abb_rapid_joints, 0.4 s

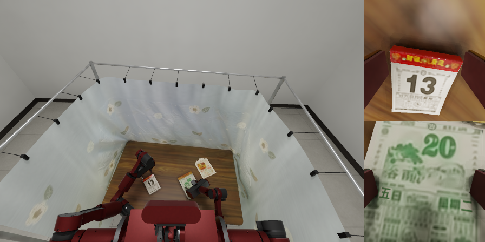R joints 98 -101 -93 -105 9 83 -33, 396 -124 34, 48 35 -81, 59 -80 0, 87. L joints -113 -102 124 -97 -6 123 -81, 466 226 63, -3 -3 -100, 67 -74 0, 68. Camera -66 -11 1236, 69 -2 -72, 0 -100 3
T_ROB_R: MoveAbsJ [98.5,-100.8,-93.5,-104.9,9.2,83.4,-32.8], vmax, fine, tool0;
T_ROB_R: g_MoveTo 86.8;
T_ROB_L: MoveAbsJ [-112.7,-102.1,123.6,-97.1,-6.2,122.9,-80.9], vmax, fine, tool0;
T_ROB_L: g_MoveTo 68.3;

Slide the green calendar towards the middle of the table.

T_ROB_R: MoveAbsJ [101.7,-102.5,-94.2,-100.8,7.7,83.1,-32.5], vmax, fine, tool0;
T_ROB_R: g_MoveTo 85.3;
T_ROB_L: g_MoveTo 68.0;
